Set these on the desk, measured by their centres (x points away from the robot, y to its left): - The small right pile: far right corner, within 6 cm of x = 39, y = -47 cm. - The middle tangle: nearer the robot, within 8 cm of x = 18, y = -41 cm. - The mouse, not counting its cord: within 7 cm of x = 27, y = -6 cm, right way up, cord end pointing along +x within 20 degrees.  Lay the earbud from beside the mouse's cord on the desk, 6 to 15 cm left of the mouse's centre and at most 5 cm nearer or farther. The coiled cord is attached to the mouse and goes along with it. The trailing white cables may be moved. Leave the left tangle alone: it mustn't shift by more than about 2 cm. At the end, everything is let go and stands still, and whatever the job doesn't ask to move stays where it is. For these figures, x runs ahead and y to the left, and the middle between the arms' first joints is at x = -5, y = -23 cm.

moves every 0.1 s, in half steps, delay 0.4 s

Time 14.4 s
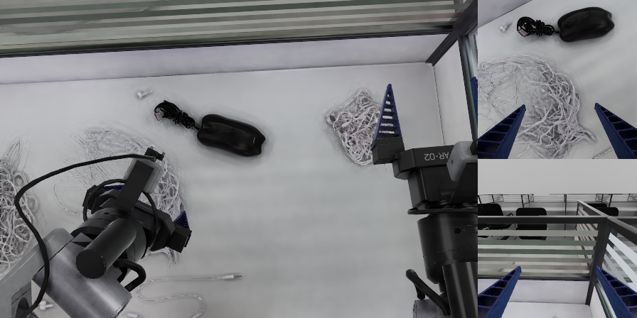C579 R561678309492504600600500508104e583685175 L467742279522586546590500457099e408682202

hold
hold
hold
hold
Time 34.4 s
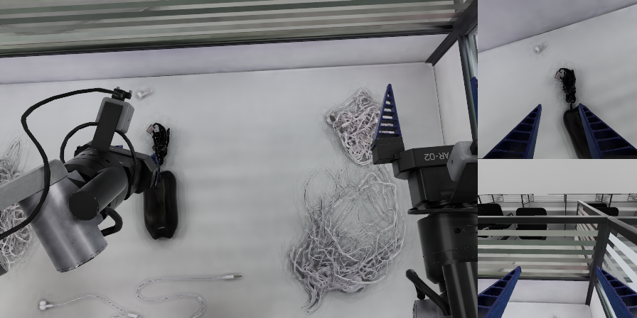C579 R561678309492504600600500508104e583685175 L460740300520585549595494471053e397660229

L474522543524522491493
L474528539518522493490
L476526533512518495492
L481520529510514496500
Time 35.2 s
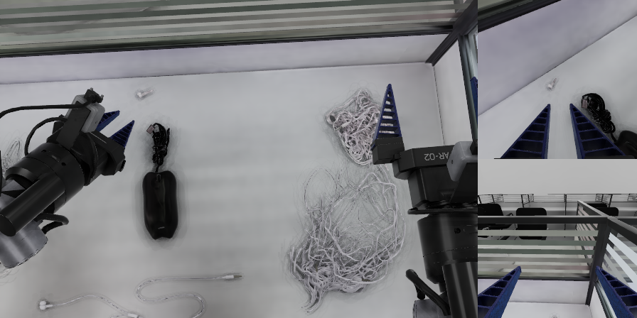C579 R561678309492504600600500508104e583685175 L454745316547559566582498442029e395660226

L494510510502506500500
L498506508502506498500
L494508508502504498500
L496508510502504498500
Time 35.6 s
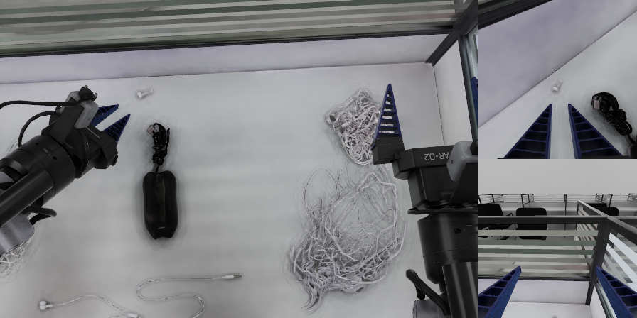C579 R561678309492504600600500508104e583685175 L452748319553555564578499437024e398660231

L496508508502504500500
L498502504
L498500500
L500500500
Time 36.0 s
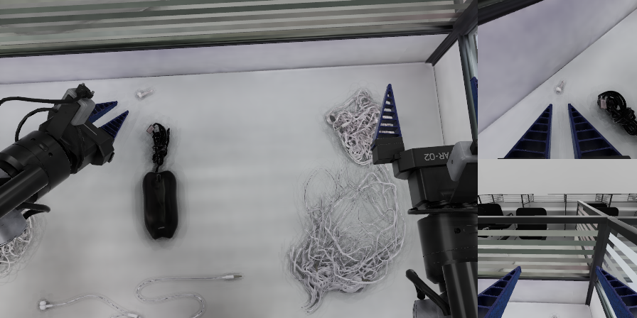C579 R561678309492504600600500508104e583685175 L452750321556553563575499434024e400660234

hold
L517508517
L535516532
L536524534
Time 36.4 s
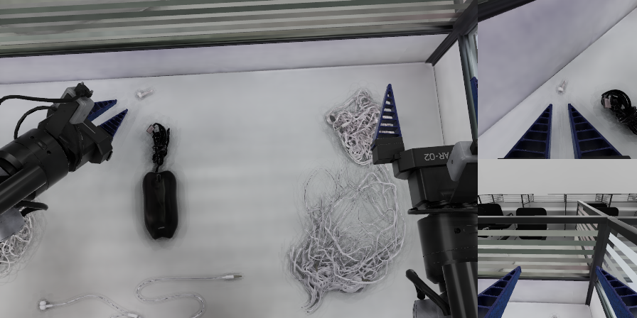C579 R561678309492504600600500508104e583685175 L451750321557553563574500433024e402661235

L525530529
L511524521
L505512512
L500506506500500500495
L502502502500502500495
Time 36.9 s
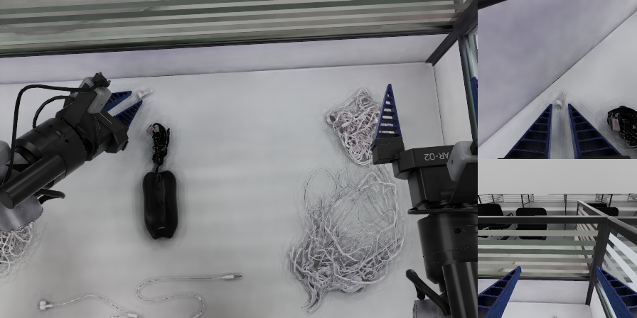C579 R561678309492504600600500508104e583685175 L458754327557553563574500433024e408665240

L498500502500500500494
L500500500500500500494
L500500500500500500494
L500500500500500500494
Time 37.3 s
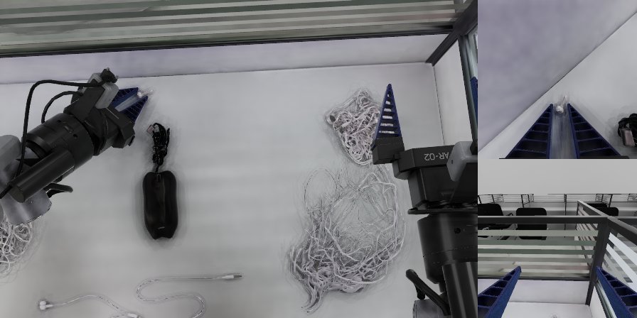C579 R561678309492504600600500508104e583685175 L459757329557553563574500433021e412667242

L500500500500500500494
L500500500500500500495
L500500500500500500495
L500500500500500500495
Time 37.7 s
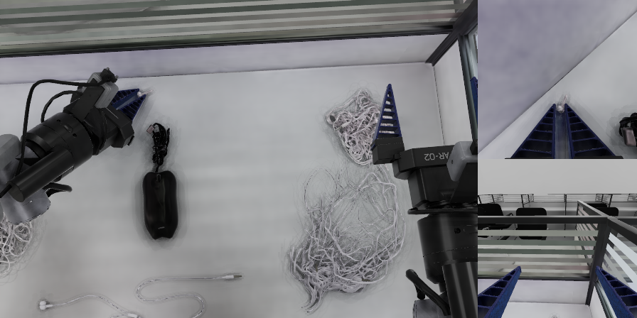C579 R561678309492504600600500508104e583685175 L459757329557553563574500432013e412667242

L500500500500500500495
L500500500500500500507
L500468500
L500438500
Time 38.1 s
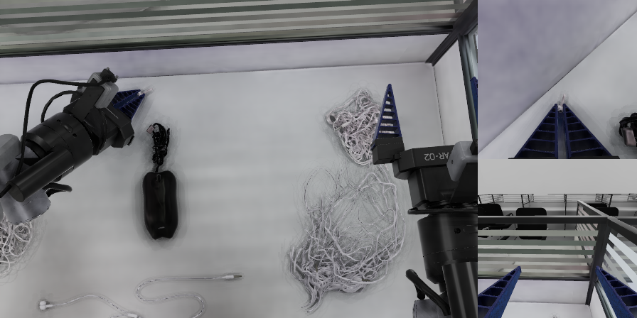C579 R561678309492504600600500508104e583685175 L459757329557553563574500432010e412667242

L502430504
L508440500
L504468500
L502488502
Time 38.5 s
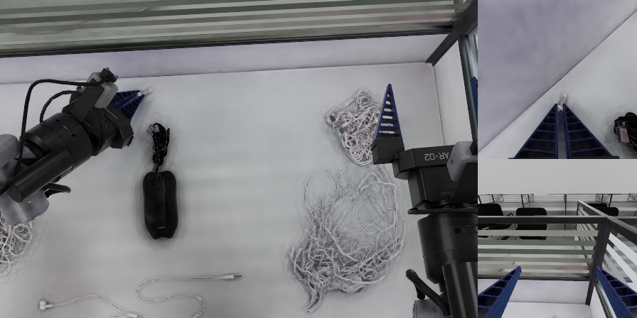C579 R561678309492504600600500508104e583685175 L458753329557554562574500433010e410665242

hold
hold
hold
hold
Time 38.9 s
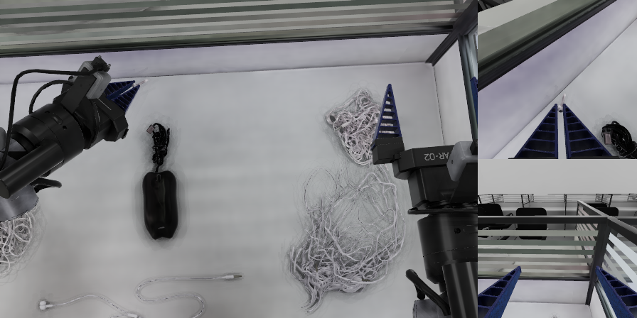C579 R561678309492504600600500508104e583685175 L459744329557553562574500432010e403658241

L491500478500492500500
L482500453500484500500
L481502435498480498500
L483500437500480498500
L481498437500480498500
L481498437500478498500
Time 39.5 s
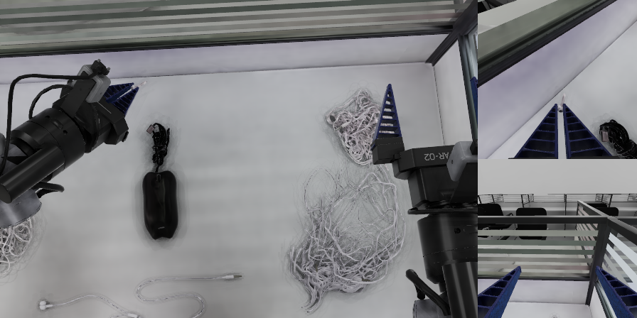C579 R561678309492504600600500508104e583685175 L457744326554553565576501435010e401659236

L481498437500478498500
L481500437500480498500
L479500439500480498500
L479500439500480498500
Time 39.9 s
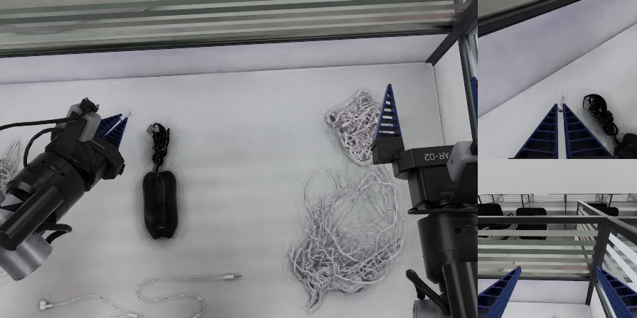C579 R561678309492504600600500508104e583685175 L453744313544553572585501447010e396667215

L479500437500480498500
L479502437500478500500
L479504437498478500500
L479504439498480498500
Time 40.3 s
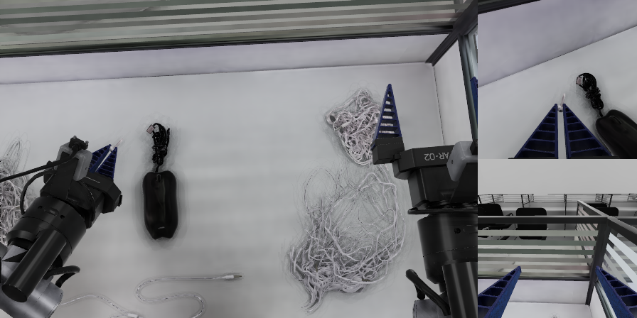C579 R561678309492504600600500508104e583685175 L449744300533553578592500461010e400674193

L481520447500482500500
L484536455500484500500
L491548472500492500500
L495552488
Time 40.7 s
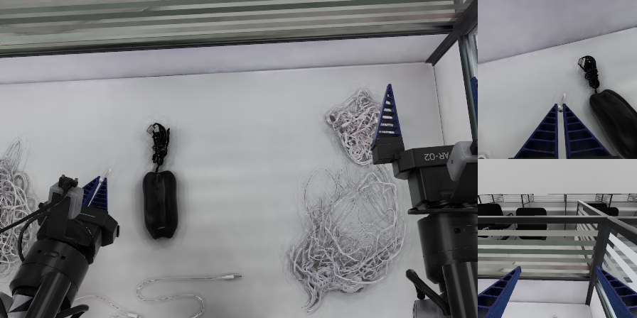C579 R561678309492504600600500508104e583685175 L444745288521553582597500475010e409677175

L496538496
L500522500
L502508502500500500520
L502502500500500500520
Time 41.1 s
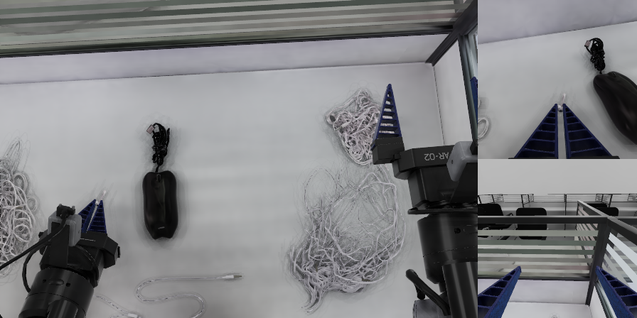C579 R561678309492504600600500508104e583685175 L442752280514553584599500483010e419679166

L502502500500500500512
hold
hold
hold
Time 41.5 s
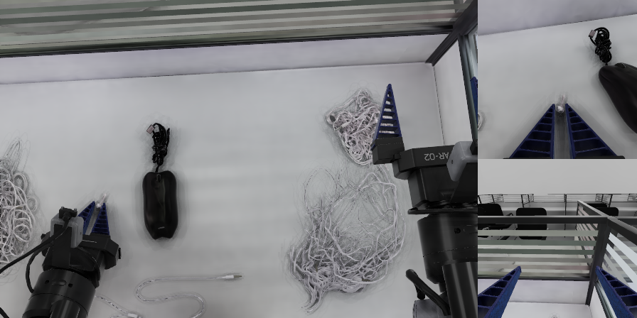C579 R561678309492504600600500508104e583685175 L441756280514553584599500484022e421681167

hold
L500464490
L499428482
L497424482
L497434484
L498464490
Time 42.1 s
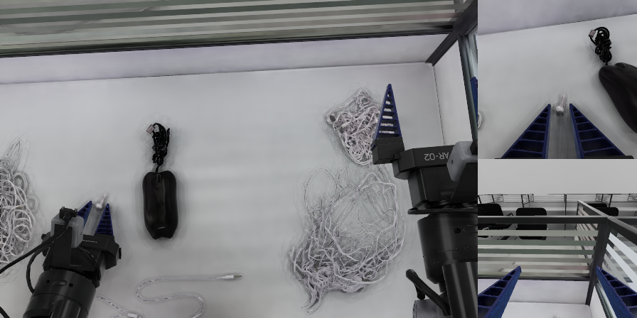C579 R561678309492504600600500508104e583685175 L442755280514553584599500484028e420680166

L498488498
hold
hold
hold
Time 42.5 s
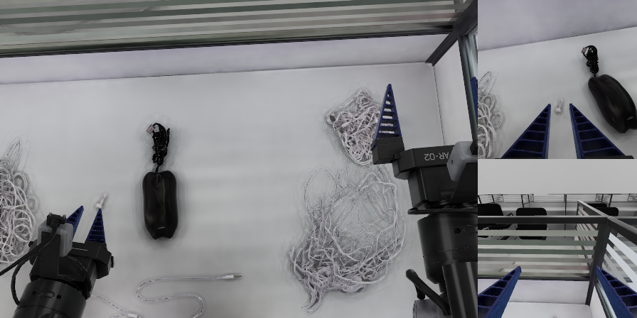C579 R561678309492504600600500508104e583685175 L441742276514553584599500484028e416673161

hold
hold
hold
hold
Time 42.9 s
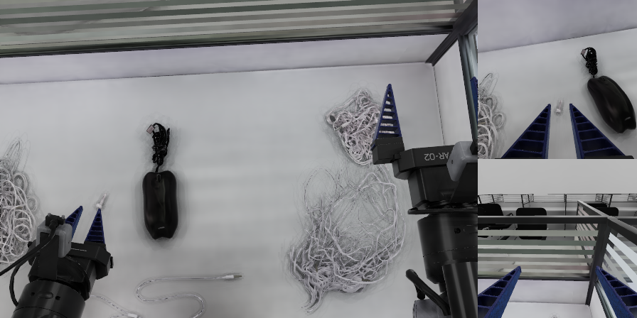C579 R561678309492504600600500508104e583685175 L441741276514553584599500484028e416673161

hold
hold
hold
hold
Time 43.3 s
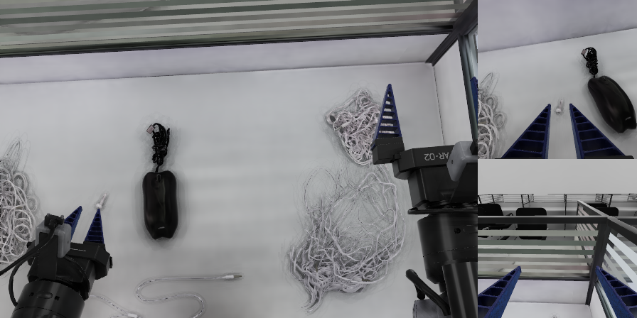C579 R561678309492504600600500508104e583685175 L441741276514553584599500484028e416673161

hold
hold
hold
hold
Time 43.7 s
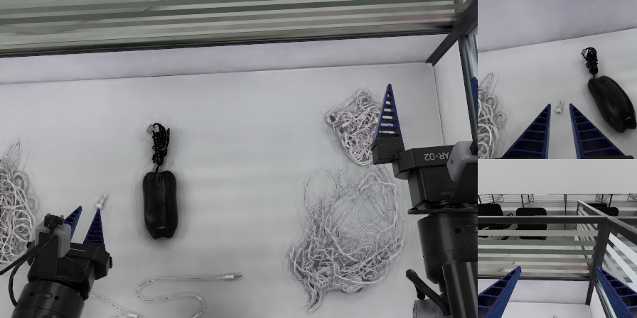C579 R561678309492504600600500508104e583685175 L441741276514553584599500484028e416673161

done
